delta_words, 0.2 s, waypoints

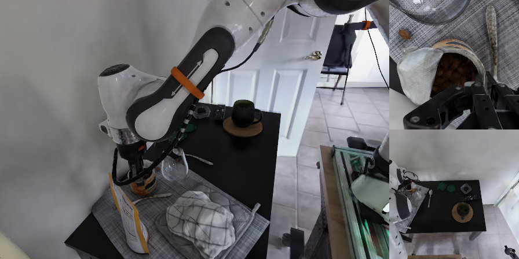R -180 481 461, 0 100 0, 16 0 -99, 10. Camera 545, -2 54 84, 100 3 0

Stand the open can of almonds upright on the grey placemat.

R open 29
